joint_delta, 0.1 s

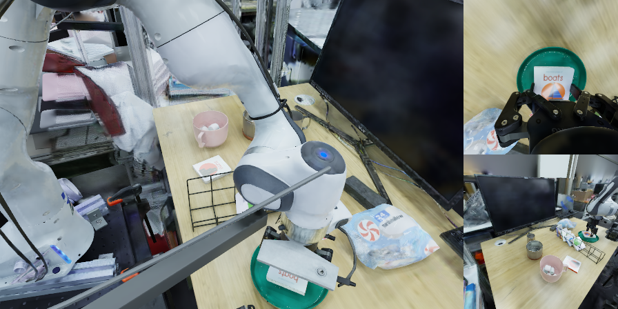R joints -8 30 -22 -125 26 151 -91, 463 -293 38, -1 1 -100, -64 77 1, 87. Camera 202 -527 667, 33 68 -66, 90 -43 0

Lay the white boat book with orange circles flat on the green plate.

R489530516511516518490488
